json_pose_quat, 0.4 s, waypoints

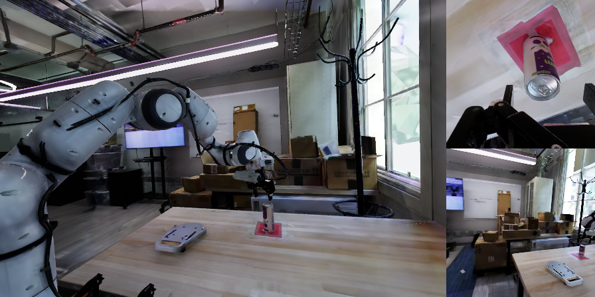R 701 -396 178, 26 -15 -95, 50 87 0, 78. Camera -210 -496 470, 95 30 -4, 30 -95 -6
{"arm": {"position": [0.701, -0.396, 0.178], "rotation": [0.146, 0.253, 0.956, -0.041], "gripper": 0.078}}

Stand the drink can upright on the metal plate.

{"arm": {"position": [0.730, -0.410, 0.105], "rotation": [0.157, 0.253, 0.954, -0.044], "gripper": 0.087}}
